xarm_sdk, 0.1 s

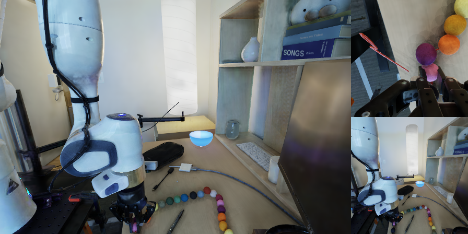R 343 14 3, 0 0 -100, 99 -14 0, 18. Camera 452 -386 456, 5 96 -28, 100 -6 -3
arm.set_servo_cartesian([343.2, 13.6, 3.4, -179.8, 0.1, 82.1])
arm.set_gripper_position(175)

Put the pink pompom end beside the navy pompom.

arm.set_servo_cartesian([345.1, 12.6, 1.0, -179.8, 0.1, 82.4])
arm.set_gripper_position(0)
